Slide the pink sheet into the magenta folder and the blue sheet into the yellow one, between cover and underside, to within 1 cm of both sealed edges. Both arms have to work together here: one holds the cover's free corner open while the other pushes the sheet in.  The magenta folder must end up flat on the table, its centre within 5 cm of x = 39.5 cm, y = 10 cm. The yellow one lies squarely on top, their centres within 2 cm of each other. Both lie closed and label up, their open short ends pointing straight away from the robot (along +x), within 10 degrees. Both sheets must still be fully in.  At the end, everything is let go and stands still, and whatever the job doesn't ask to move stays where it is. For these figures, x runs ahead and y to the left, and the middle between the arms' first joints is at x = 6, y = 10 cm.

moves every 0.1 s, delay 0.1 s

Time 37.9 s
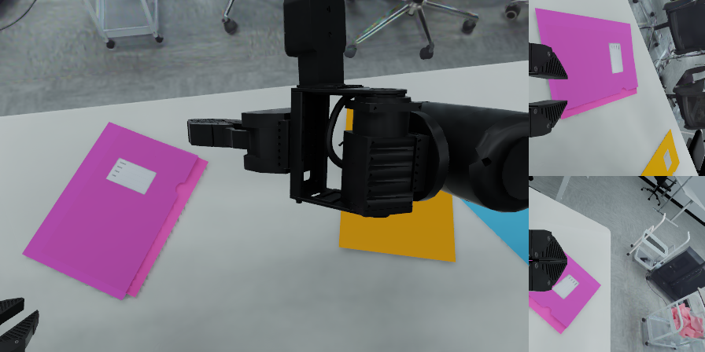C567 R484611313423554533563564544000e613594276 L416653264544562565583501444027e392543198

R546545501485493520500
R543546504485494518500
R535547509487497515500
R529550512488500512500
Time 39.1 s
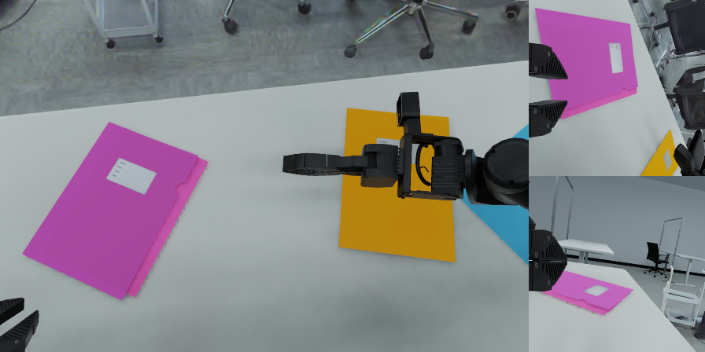C567 R512657323401514510516598515000e625610259 L416653264544562565583501444027e392543198

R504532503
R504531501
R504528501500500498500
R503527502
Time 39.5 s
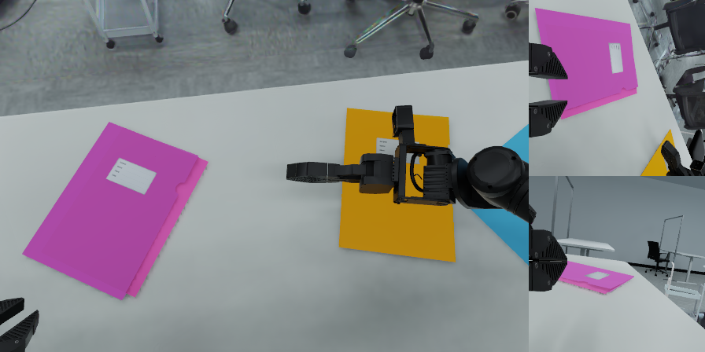C567 R514671325402515509516598514000e621615261 L416653264544562565583501444027e392543198

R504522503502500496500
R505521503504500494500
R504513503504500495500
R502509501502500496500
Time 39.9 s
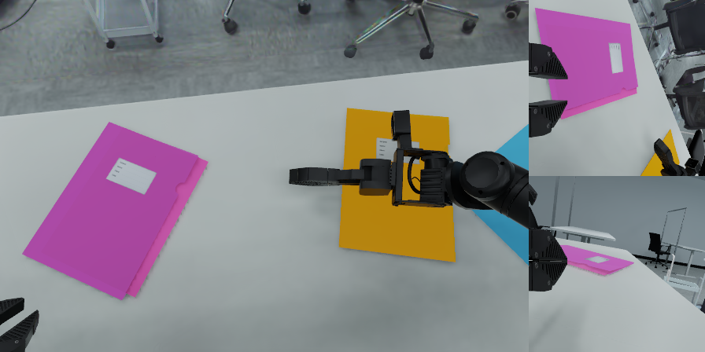C567 R516678327403520510522596519000e620617262 L416653264544562565583501444027e392543198

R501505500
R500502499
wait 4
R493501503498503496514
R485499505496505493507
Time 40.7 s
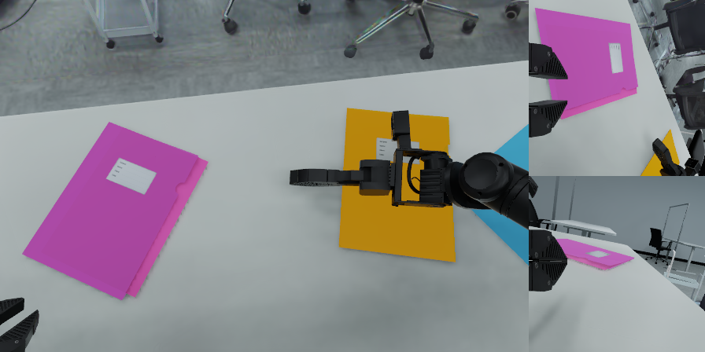C567 R515680327404525512527595518001e620616262 L416653264544562565583501444027e392543198

R467493509492508487511
R474493508494506489506
R462485508493507488505
R456493516488513480514
